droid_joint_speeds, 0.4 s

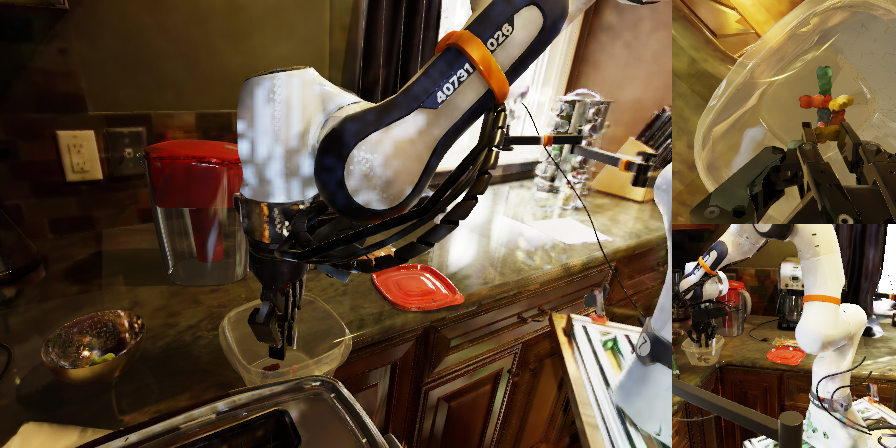R joints 18 16 5 -119 -3 136 18, 544 221 59, 0 0 -100, -9 100 0, 25. Camera 345 594 409, 30 -88 -38, -94 -34 4

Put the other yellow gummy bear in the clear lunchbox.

[0.00, 0.05, 0.00, -0.01, -0.01, 0.06, 0.00, 1.00]
